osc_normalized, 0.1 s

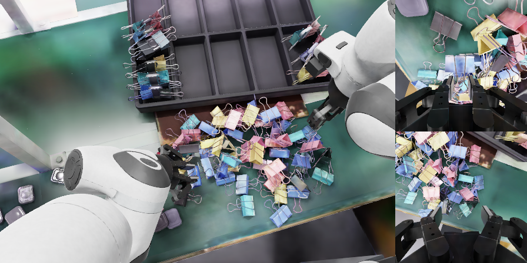R 380 -262 255, 0 0 -100, 34 -94 0, 60. L 376 47 117, 3 -60 -80, 100 2 3, 22. Camera 158 89 936, 36 -10 -93, -27 -96 0

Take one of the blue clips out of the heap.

[0.000, 0.000, 0.000, 0.000, 0.000, 0.000, -0.41, 0.000, -0.003, 0.001, 0.000, 0.000, 0.000, 1.00]
